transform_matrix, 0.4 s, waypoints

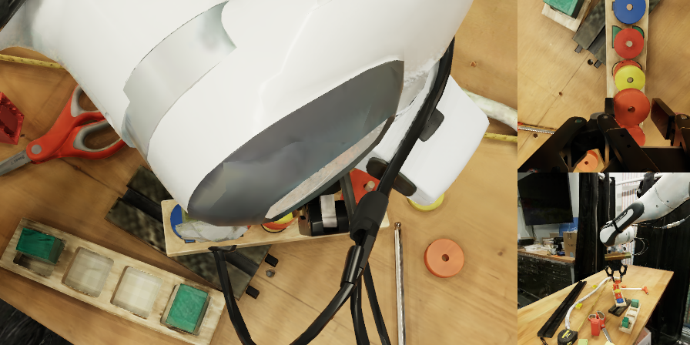R 595 -68 112, -13 -2 -99, 68 72 -10, 35. Camera 461 -134 677, 20 17 -96, 64 -76 0
matrix: -0.719 0.683 -0.126 0.595 0.690 0.723 -0.016 -0.068 0.080 -0.098 -0.992 0.112; gripper: 0.035

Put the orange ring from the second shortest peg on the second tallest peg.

matrix: -0.727 0.675 -0.128 0.619 0.681 0.732 -0.003 -0.082 0.092 -0.090 -0.992 0.093; gripper: 0.023
